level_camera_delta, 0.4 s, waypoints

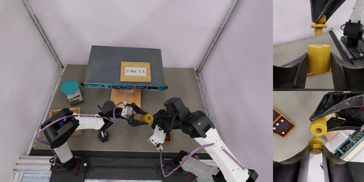R 116 680 309, -52 81 26, -69 -58 43, 27. L 70 740 336, 97 -13 -19, -17 17 -97, 46. Camera 964, 2 82 57, 100 -3 0

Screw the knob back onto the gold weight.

R492504505500500503473 L500500500500500500454
